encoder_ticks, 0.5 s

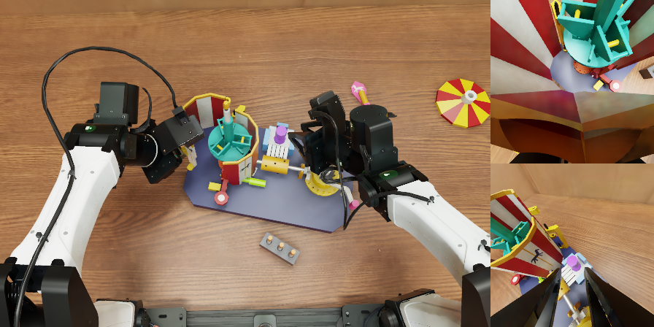R joints 16 83 39 6 -24 -1, 354 -75 138, 58 59 -56, 58 -78 -23, 33. L joints -4 87 60 -45 24 53, 317 161 128, 25 -42 -87, -87 -49 -2, 8. Camera 30 36 886, 33 -1 -94, -2 -100 0
2233,2987,2493,2114,1775,2036,33,2002,3033,2732,1534,2318,2655,8

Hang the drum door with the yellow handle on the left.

2233,2987,2493,2114,1775,2036,34,1972,3028,2698,1570,2321,2616,0
